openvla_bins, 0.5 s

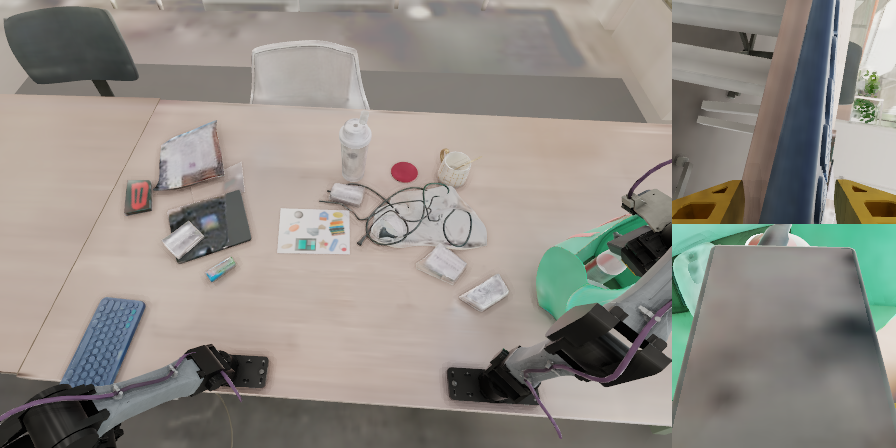R 597 49 659, 38 31 87, 84 -50 -19, 82. L -553 409 819, -57 -50 65, -21 -68 -70, 36. Camera 912, 0 -53 -85

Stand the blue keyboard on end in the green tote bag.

132 137 159 107 110 139 158 128 118 113 129 127 127 11
